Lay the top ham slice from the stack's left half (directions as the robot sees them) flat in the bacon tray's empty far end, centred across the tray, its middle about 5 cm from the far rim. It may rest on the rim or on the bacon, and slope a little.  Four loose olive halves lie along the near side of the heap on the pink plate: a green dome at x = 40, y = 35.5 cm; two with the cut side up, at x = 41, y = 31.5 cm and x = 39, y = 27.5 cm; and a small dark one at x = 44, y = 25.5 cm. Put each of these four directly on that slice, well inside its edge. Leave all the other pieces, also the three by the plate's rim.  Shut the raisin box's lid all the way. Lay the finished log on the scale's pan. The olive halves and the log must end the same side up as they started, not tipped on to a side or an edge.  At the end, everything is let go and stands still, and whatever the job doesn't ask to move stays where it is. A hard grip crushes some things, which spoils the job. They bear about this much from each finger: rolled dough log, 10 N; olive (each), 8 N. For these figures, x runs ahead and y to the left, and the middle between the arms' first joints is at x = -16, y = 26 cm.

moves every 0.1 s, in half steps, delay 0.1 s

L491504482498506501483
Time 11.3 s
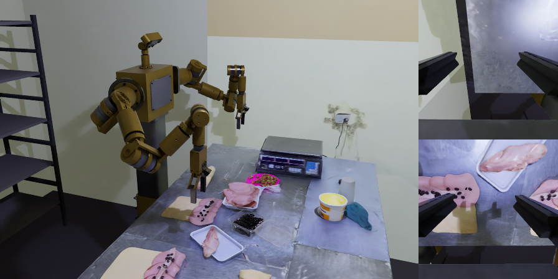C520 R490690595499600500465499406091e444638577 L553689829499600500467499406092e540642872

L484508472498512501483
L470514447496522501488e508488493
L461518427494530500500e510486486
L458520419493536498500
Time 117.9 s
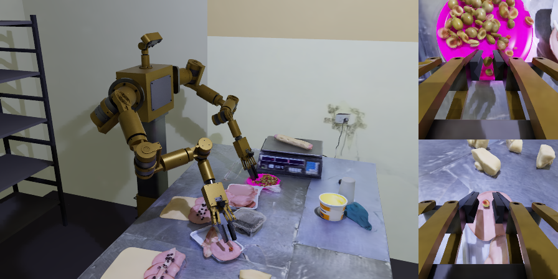C520 R522710554532564430409499458023e439644579 L566723714538588472442499418016e536637808

L507498495
L503498497
hold
hold
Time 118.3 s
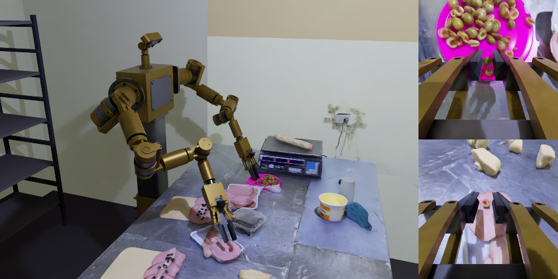C520 R522710554532564430409499458023e439644579 L567723713538588472442499418016e536636807

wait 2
L500500500500500500507
L500500500502500499507
L500500500502500499506
hold
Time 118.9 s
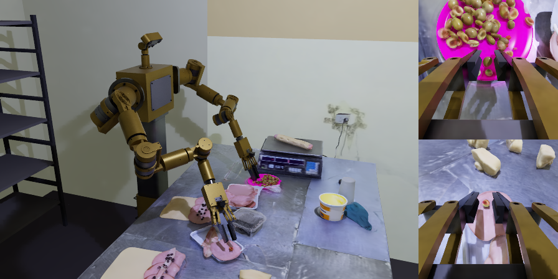C520 R522710554532564430409499458023e439644579 L567723713538588473442500418021e536636807

hold
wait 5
R504494518500496500506 L492486507
R507490536500490500506 L483470512
R514482563500482500500 L478452516
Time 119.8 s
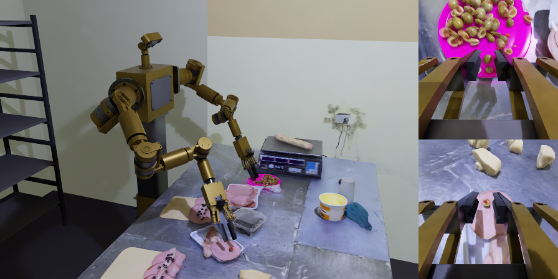C520 R522709556533564431410499456026e439644580 L565721714538588473442501419022e536636807

R519478582500476500500 L475442520
R524478602500472500500 L465422527
R524478615500470500500 L455406535
R527482622502466499500 L457418562502506506500
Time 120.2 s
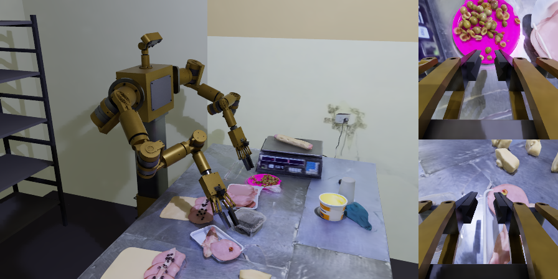C520 R526705575545564438420498441028e441645582 L557707720538589474442501419022e540632810

R528486624502462499500 L456434590509512512500
R527490622500464500500 L468458611512512515500
R525492623500466500500 L473476618512512517500
R526494625502466499500 L475486624514512516500
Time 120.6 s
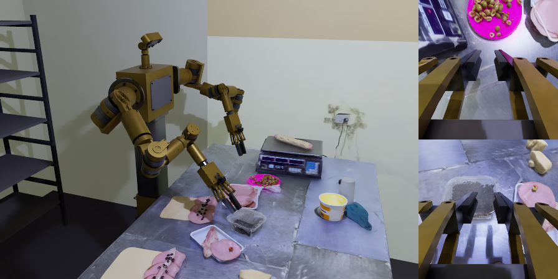C520 R531702600559564452438498422028e445646586 L548695740527593478435501424022e546627820

R526498625502464499500e527494522 L475486624514512516500e515512577
R525498623502464499500e528490524 L477488614512510515500e509516571
R526496620500466500500 L474492605512510515500
R525500623500466500500 L484492580509508512500
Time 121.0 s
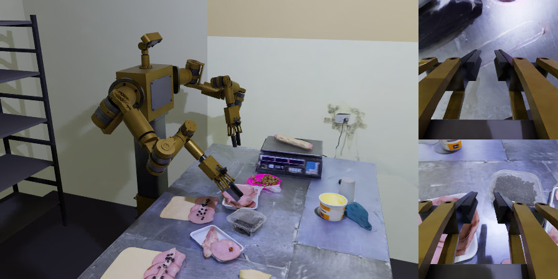C520 R537702627570565470461499408028e450646592 L542693766514598486428501431022e549628835

R524502625502466499500 L492494554505504507500
R523502622502466499500 L496498529e496514512
R523504622500466500500e527490528 L501498508e494518496
R522506620500464500500e526486525
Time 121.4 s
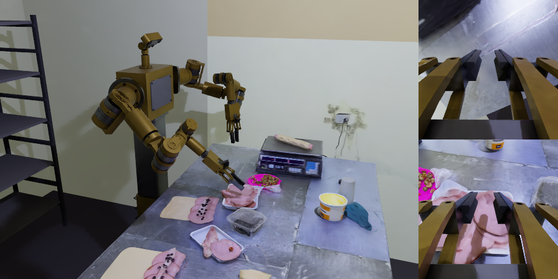C520 R542702653576565489486500401028e454647598 L540692776510599489426500433022e550629842

R525502623500460500500
R523508617500466500500
R525510616502472499500
R522520613501472502500
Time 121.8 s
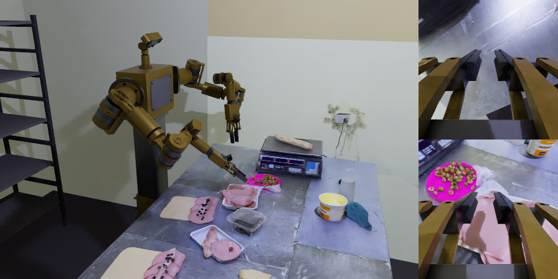C520 R547704679576564510514500401028e459645604 L540692776509599489426500433022e550630842

R522524607500472500500 Le494516489
R526530578502480499500 Le491518488
R528538554501488502500 L494502496
R524540532
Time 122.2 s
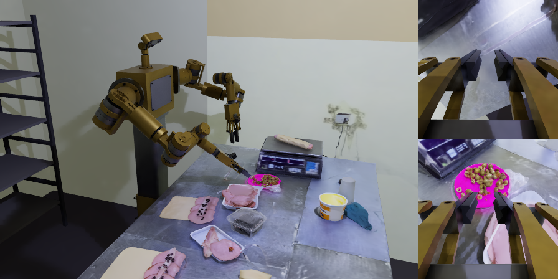C520 R553709699573564524531500405028e461646611 L540692776509599489426500433022e549632841

R522534520e495520527
R510520509e493516515
R499508503
hold
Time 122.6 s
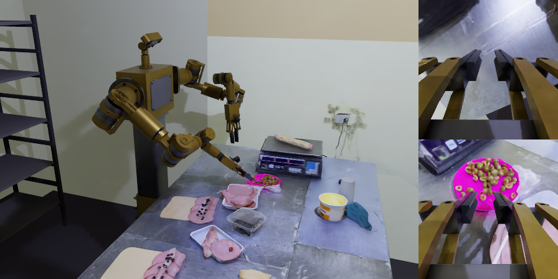C520 R557715702572565525532500405028e461648616 L540692776509599489426500433022e549632840

hold
hold
R512500509500500500491
R524500515499500498491
R525502516500500500494
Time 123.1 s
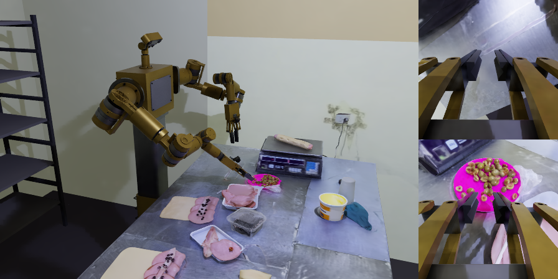C520 R558716703572565525532500405022e462649618 L540692776509599489426500433022e549632840

R521506516
R512512509
R502520506
R503520503
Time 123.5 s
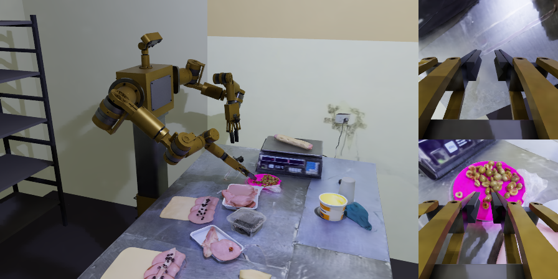C520 R562717706572565525532500405019e463648621 L540692776509599489426500433022e549632840

R503516503
R503508501
hold
hold
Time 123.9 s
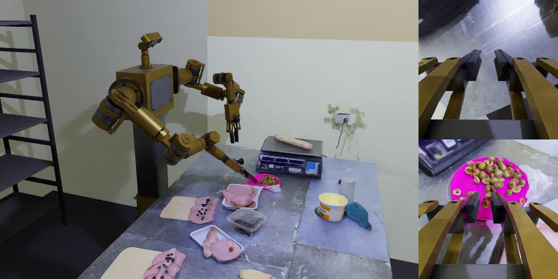C520 R563720706572565525532500405019e462649623 L540692776509599489426500433022e549632840

hold
R500504500
R502506499
R502506499
R502506499
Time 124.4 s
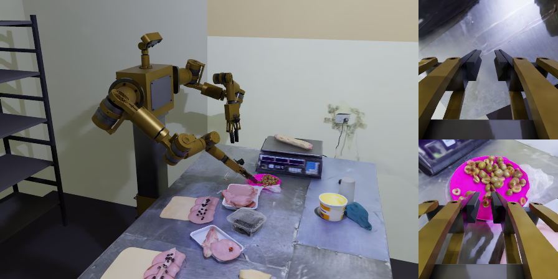C520 R563721706572565525532500405019e462650623 L540692776509599489426500433022e549632840

R502508499
R502508499
hold
hold
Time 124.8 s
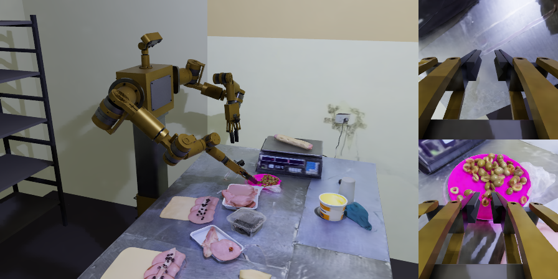C520 R563722706572565525532500405019e462650623 L540692776509599489426500433022e549632840

hold
hold
R500500500500500500493
R500498500500500500493
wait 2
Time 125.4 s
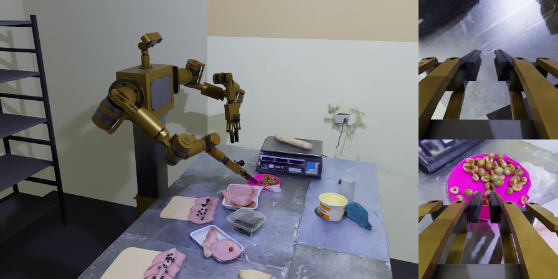C520 R563722706572565525532500405013e462650623 L540692776509599489426500433022e549632840

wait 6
R498492501
R497484499
R496474499
R494468496
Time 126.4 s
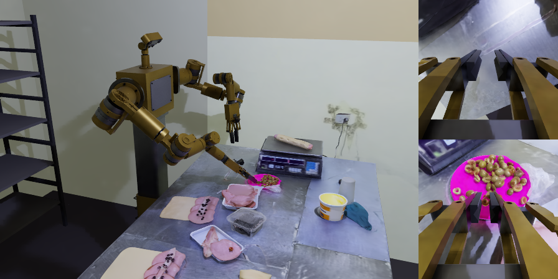C520 R562720706572565525533500405013e462649623 L540692776510599489426500433022e549632840

R494464496
R494464496
R497478499
R501492497
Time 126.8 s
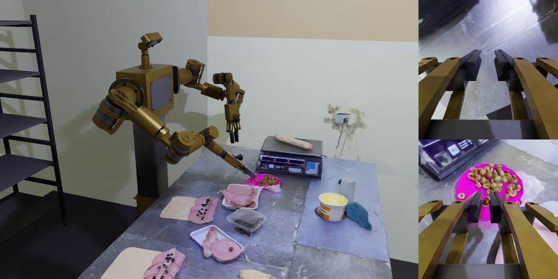C520 R561714706572565525533500406013e463647620 L540692776510599489426500433022e549632840

hold
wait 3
R494492483502506499500
R488484466500510500500
R480476439499516498500
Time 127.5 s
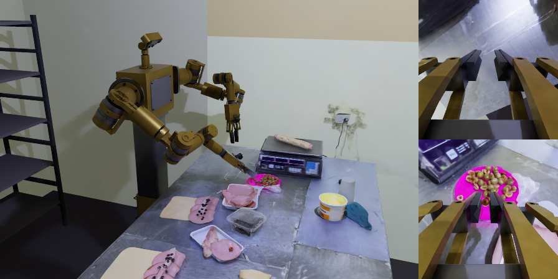C520 R560712703573565523530500405013e463647618 L540692776510599489426500433022e549632840

R473470418499522498500
R464472400500526500500
R463470386500530500500
R459478381498532501500
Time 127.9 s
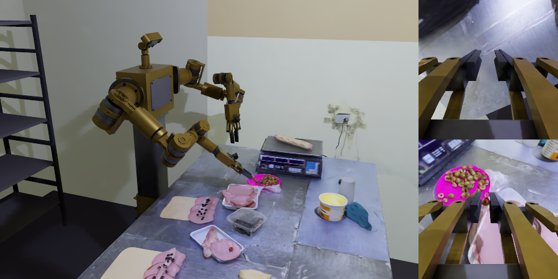C520 R553705684576565509512500401013e461647611 L540692776510599489426500433022e549632840

R460482383500534500500
R460488383500534500500e477512470
R459492381497534499500e476510468
R455500380500534500500
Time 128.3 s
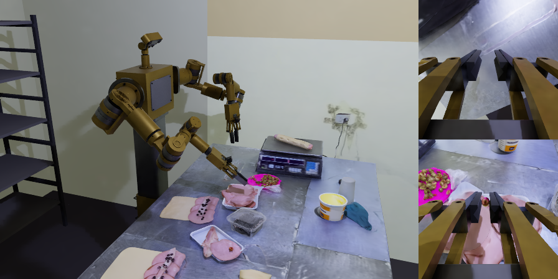C520 R545702658575565488485500401013e457648604 L540692776510599489426500433022e549632840

R455500382500532500500
R458500377498534501500
R458502379498534501500
R457502380500534500500
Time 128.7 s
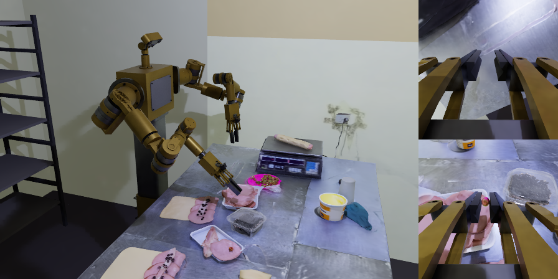C520 R535701632570565469460499408013e452648596 L540692776510599489426500433022e549632840

R456504378500534500500e483478457
R458506377498534501500e484474457
R460502376498534501500
R458506377498536501500
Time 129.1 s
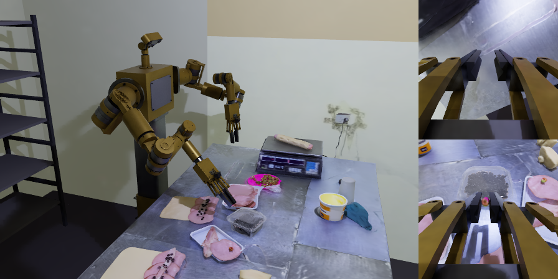C520 R526702607560565453438500422013e448645588 L540692776510599489426500433022e549632840

R455510376498536501500
R454518378500534500500
R455522376498534501500
R457524388499530503500e475480466
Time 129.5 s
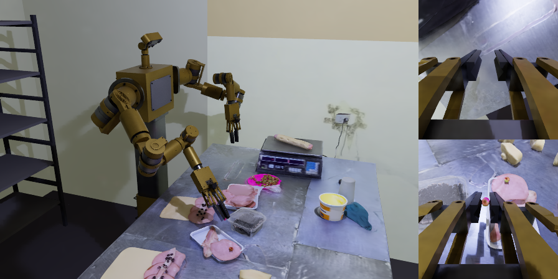C520 R517705581545565438419500441013e442643581 L540692776510599489426500433022e549632840

R463522403501526502500e478480470
R475514424498520501500
R480512445497514499500
R489508474500506500500
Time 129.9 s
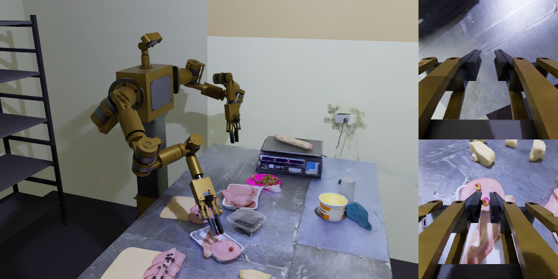C520 R511709563533565432410499456013e438640576 L540692776510599489426500433022e549632840

R495502493
hold
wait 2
R505504485498500501500
R511510473
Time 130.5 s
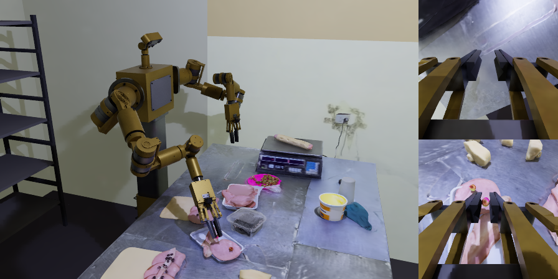C520 R510710560532565431410499457013e437640575 L540692776510599489426500433022e549632840

R514512461497502503500
R516512456
R514512467499500503500
R508510474
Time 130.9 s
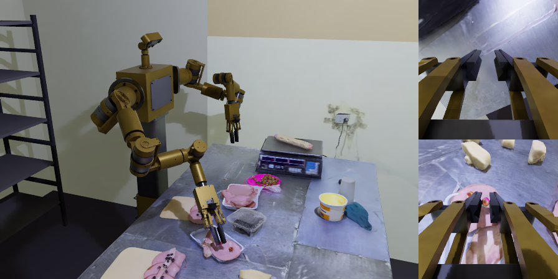C520 R513713553531564430410497457013e436639574 L540692776510599489426500433022e549632840

R504508482
R502508489
R501508491
R502508493
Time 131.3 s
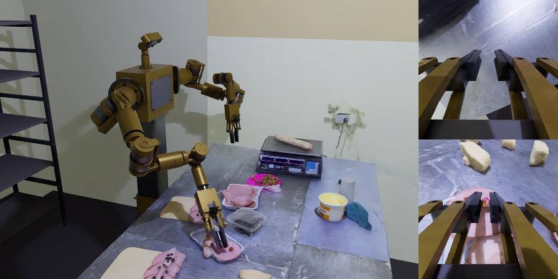C520 R515715549531564430410497457013e435639574 L540692776510599489426500433022e549632840

R503508490
R503510490
R501506496
hold
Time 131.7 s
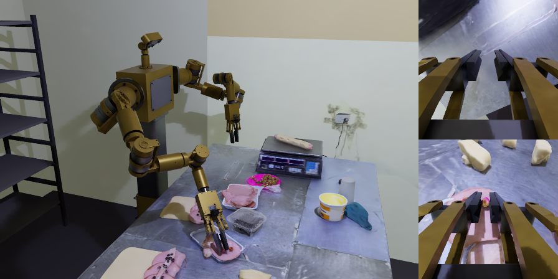C520 R515716548531564430410497457013e435640574 L540692776510599489426500433022e549632840

hold
hold
R500500500498500501512
R500500500498500501512
R501502502500500500508
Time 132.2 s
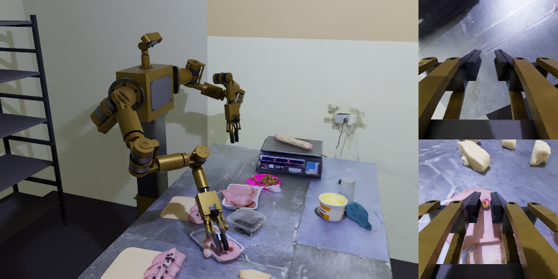C520 R515716547531564429409496458019e435640574 L540692776510599489426500433022e549632840

hold
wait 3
R496488508
R493476515
R493470517
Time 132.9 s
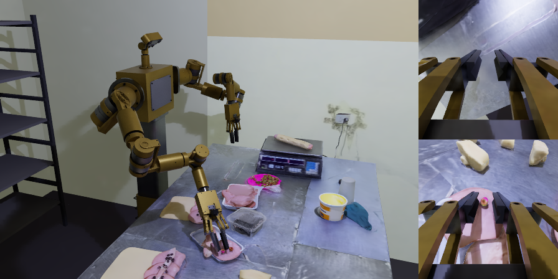C520 R514715548530564429409496458023e435640574 L540692776510599489426500433022e549632840

R495470517
R499482509
R503494501
hold
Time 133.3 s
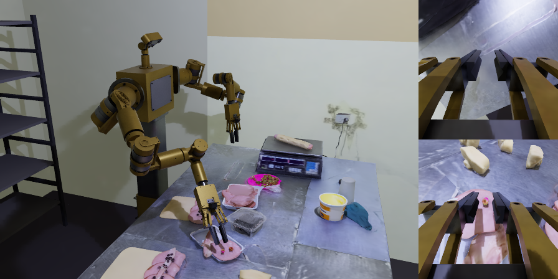C520 R513711551530564429409496458023e436638574 L540692776510599489426500433022e549632840

hold
R504494518500496500500
R509488537500494500500
R517482566501488502500
R526480589503484501500
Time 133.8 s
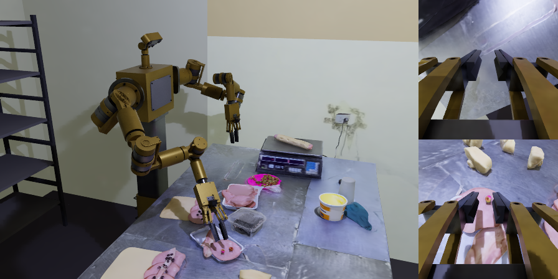C520 R514709556532564430411495455023e438639575 L540692776510599489426500433022e549632840

R530478608504482499500
R533478622504480501500
R535482628504478501500
R536484629504476501500
